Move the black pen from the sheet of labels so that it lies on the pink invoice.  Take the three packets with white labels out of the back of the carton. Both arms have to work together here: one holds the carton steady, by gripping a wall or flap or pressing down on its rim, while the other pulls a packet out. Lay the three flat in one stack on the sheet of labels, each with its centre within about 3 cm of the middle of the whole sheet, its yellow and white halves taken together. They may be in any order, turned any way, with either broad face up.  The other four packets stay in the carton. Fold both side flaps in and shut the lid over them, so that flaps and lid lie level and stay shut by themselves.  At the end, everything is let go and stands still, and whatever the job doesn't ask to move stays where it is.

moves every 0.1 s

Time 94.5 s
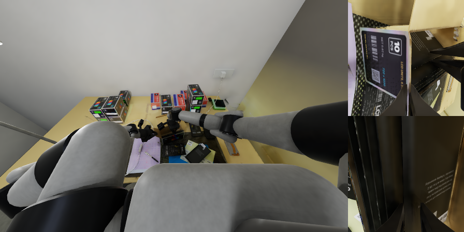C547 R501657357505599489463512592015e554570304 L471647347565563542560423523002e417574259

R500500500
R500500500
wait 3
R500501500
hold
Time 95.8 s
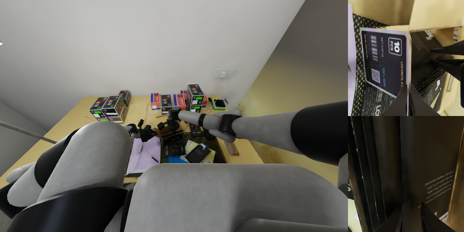C547 R500658358505599487464514592016e553569304 L471647347565563542560423523002e417574259

R497496508
R496495509
R496494511503499500500
R495493512504499501500
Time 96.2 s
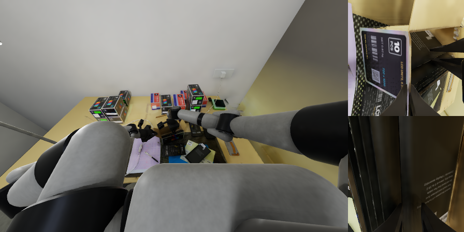C547 R500657358506599485464516592017e551569304 L471647347565563542560423523002e417574259

R495492513504499501500
R496494511504500501500
R497496509503500501500
R498498506
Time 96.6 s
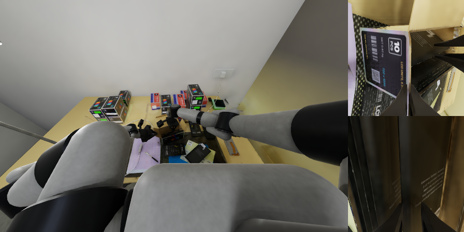C547 R499656360505599486464515592017e550568305 L471647347565563542560423523002e417574259

R499499505
R499500504
R499500504
R499500504
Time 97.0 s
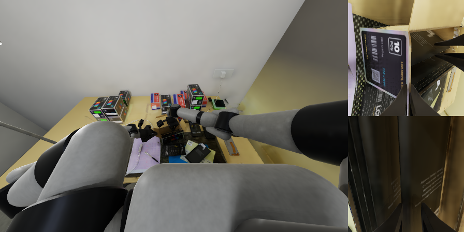C547 R499655361505599486464515592017e550567305 L471647347565563542560423523002e417574259

R499500504
R498498506
R498497508
R497497509
R497497508
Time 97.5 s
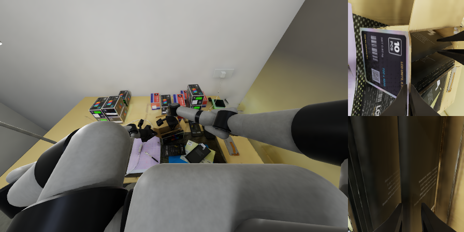C547 R498654363505599487464514592017e548566305 L471647347565563542560423523002e417574259

R497498508
R498498508
R498499505
R500500502
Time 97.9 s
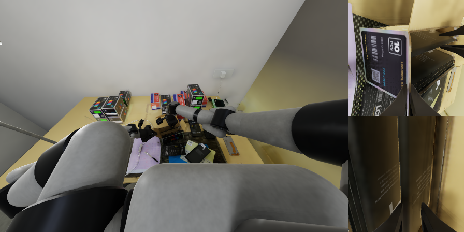C547 R497653365505599487463513592017e546565305 L471647347565563542560423523002e417574259

hold
hold
R500500501501500500494
R500500501501500500494
R500500501501500500494
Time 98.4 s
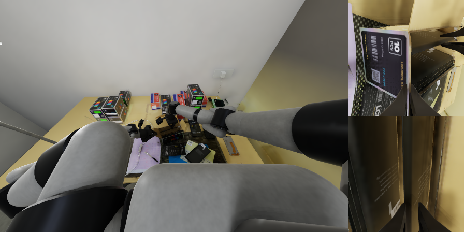C547 R497653365505599488463513592012e546565306 L471647347565563542560423523002e417574259

R500500501
R500500501501500500491
R500500500501500500493
R500501501
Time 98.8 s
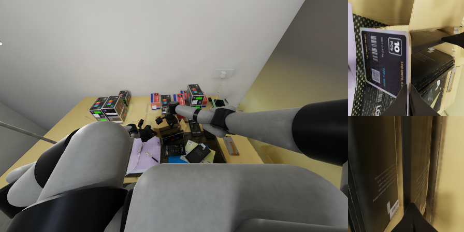C547 R497653365505599489463512592000e545565306 L471647347565563542560423523002e417574259

R500500502
R500499504
R498498505
R497497504
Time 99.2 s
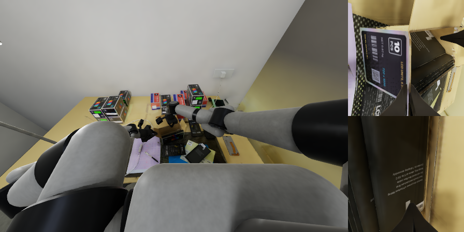C547 R497653366505599488463513592000e544564306 L471647347565563542560423523002e417574259

R499498502
R500498502
R501498502e498495501
R500498502
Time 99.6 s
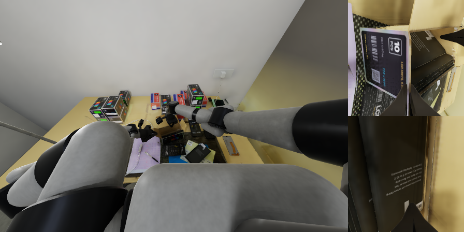C547 R497653366505599489463512592000e543564306 L471647347565563542560423523002e417574259

R500498501
R498498500
hold
hold
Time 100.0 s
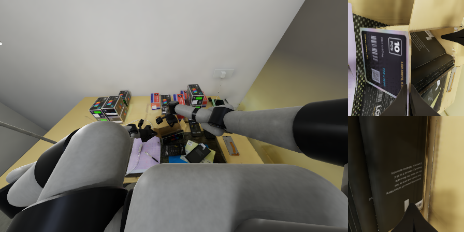C547 R497653366505599489463512592000e543564306 L471647347565563542560423523002e417574259

hold
hold
hold
hold
R504500493499500500514
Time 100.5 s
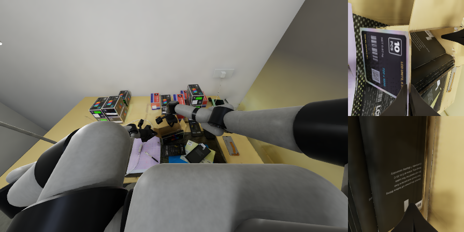C547 R496653366505599489463512592001e544564306 L471647347565563542560423523002e417574259

R507499485498500499507
R512500483499501499505
R515502486
R512502489
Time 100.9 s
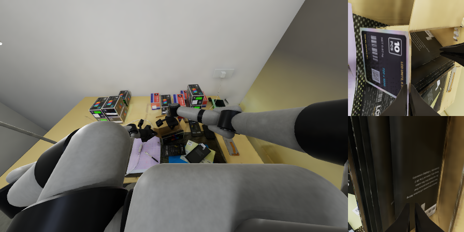C547 R498652360505599489462512592005e552565305 L471647347565563542560423523002e417574259

R507501494
R504502495
R504503494
R505504492
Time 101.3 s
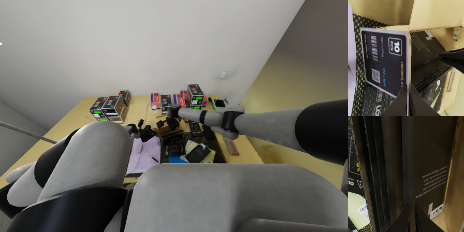C547 R500653358505599489462512592005e555566305 L471647347565563542560423523002e417574259

R504503495
R503505496
R502507496
R502508495
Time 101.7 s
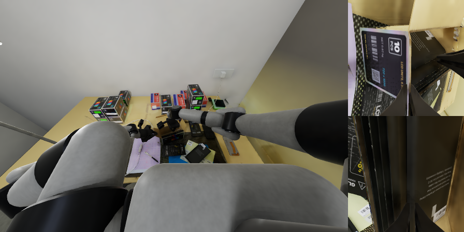C547 R500654357505599489462512592005e556567305 L471647347565563542560423523002e417574259

R503506497
R503503498
R503502499
R503503499
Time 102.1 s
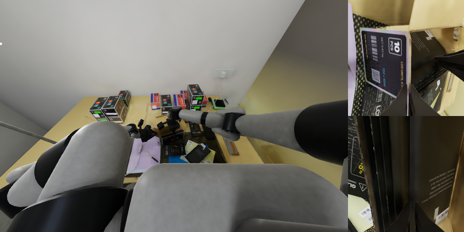C547 R500655356505599489462512592005e556567304 L471647347565563542560423523002e417574259

R502502499
R502502499
R502501499
R502501499
R501501500
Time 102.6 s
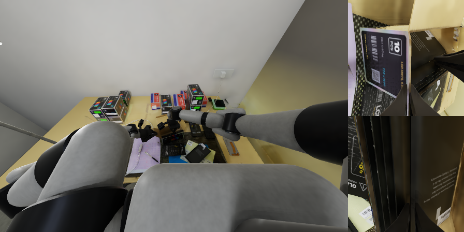C547 R501655356505599488463513592005e556567304 L471647347565563542560423523002e417574259

Re497496501
hold
hold
R500498501
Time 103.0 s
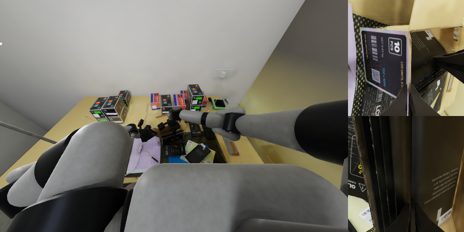C547 R501656356505599489463513592005e556567304 L471647347565563542560423523002e417574259

hold
R500500501
R499502500
R499503499
R498503500
